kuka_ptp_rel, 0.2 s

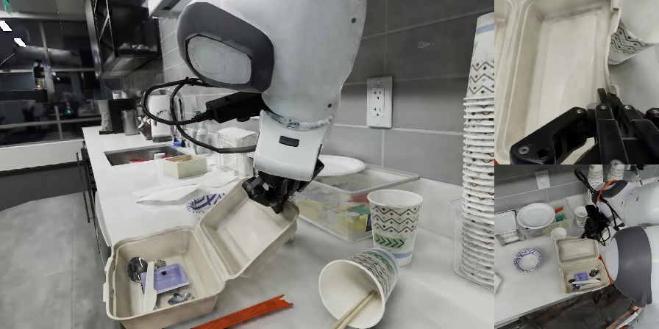R joints -31 8 -3 -126 47 123 38, 512 -190 126, 32 52 -79, 94 -27 20, 6. Camera 151 -544 307, 63 75 -21, 75 -66 -7

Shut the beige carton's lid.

PTP_REL {A1 -0.06, A2 -4.15, A3 0.18, A4 -4.61, A5 7.92, A6 3.53, A7 -9.92}
GRIP(0.1)
